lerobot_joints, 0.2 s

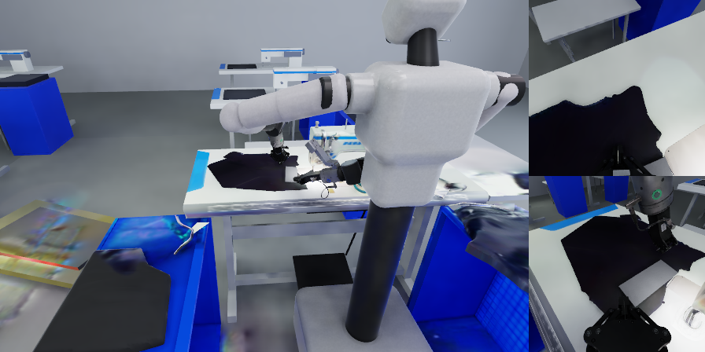R joints 36 5 -102 -90 56 6 -52, 300 242 37, 63 63 -46, 70 -71 0, 0. L joints -52 58 77 -86 -76 42 5, 503 276 14, 41 -20 -89, -42 -91 0, 0. Camera -759 459 645, 87 -7 -48, -8 -100 0
{"right_j1.pos": 36.1, "right_j2.pos": 5.1, "right_j3.pos": -101.7, "right_j4.pos": -90.1, "right_j5.pos": 55.6, "right_j6.pos": 6.2, "right_j7.pos": -51.9, "right_grip.pos": 0, "left_j1.pos": -52.4, "left_j2.pos": 57.6, "left_j3.pos": 76.7, "left_j4.pos": -86.3, "left_j5.pos": -76.3, "left_j6.pos": 41.9, "left_j7.pos": 4.6, "left_grip.pos": 0}

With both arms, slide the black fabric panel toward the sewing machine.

{"right_j1.pos": 36.2, "right_j2.pos": 6.2, "right_j3.pos": -102.3, "right_j4.pos": -90.3, "right_j5.pos": 54.7, "right_j6.pos": 5.2, "right_j7.pos": -50.6, "right_grip.pos": 0, "left_j1.pos": -52.3, "left_j2.pos": 57.7, "left_j3.pos": 76.7, "left_j4.pos": -86.2, "left_j5.pos": -76.4, "left_j6.pos": 42.1, "left_j7.pos": 4.9, "left_grip.pos": 0}
